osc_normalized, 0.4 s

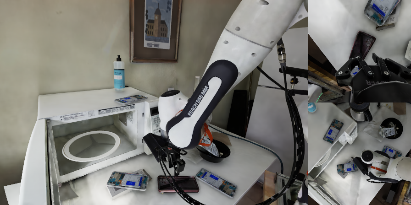R 439 71 67, -5 -15 -99, 87 -50 3, 46. Camera 197 550 524, 57 -76 -29, -79 -61 4

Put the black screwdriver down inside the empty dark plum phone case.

[-0.001, 0.000, 0.176, -0.004, 0.000, 0.009, -0.59]
